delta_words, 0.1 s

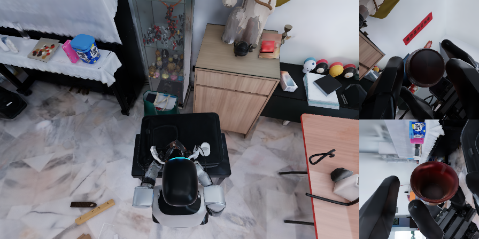R -29 950 423, -61 7 79, 13 99 2, 68. L -52 954 429, 66 -52 55, 6 -69 -72, 42. Camera 1846, -1 85 53, 100 2 0

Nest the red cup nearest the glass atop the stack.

R left 2 down 1 away 5 tipaway 0 open 1 L right 0 close 14
